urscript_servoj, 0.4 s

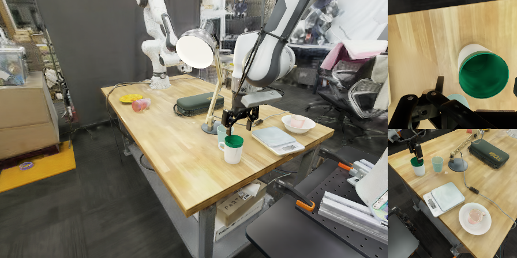R joints -10 16 15 -147 -9 162 23, 439 56 132, -1 2 -100, 19 98 1, 87. Camera 11 560 508, 72 -50 -49, -58 -82 -2
servoj([-0.1718, 0.2720, 0.2595, -2.5727, -0.1569, 2.8294, 0.3987])
rq_move(2)

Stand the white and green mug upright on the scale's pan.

servoj([-0.1321, 0.2936, 0.2461, -2.5341, -0.1910, 2.8092, 0.4377])
rq_move(1)
